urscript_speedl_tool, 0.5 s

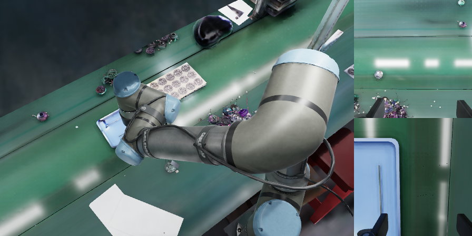R -144 943 481, 1 100 0, 58 -1 -82, 85. L -522 580 56, -28 87 41, 83 1 56, 88. Camera 1023, 0 86 51, 100 0 0

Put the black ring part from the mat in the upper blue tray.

speedl(in_tool([0.065, 0.253, 0.032, 0.00, 0.00, 0.00]), a=5) # right
rq_move(7) # right
speedl(in_tool([0.000, 0.000, 0.000, 0.00, 0.00, 0.00]), a=5) # left
rq_move(0) # left
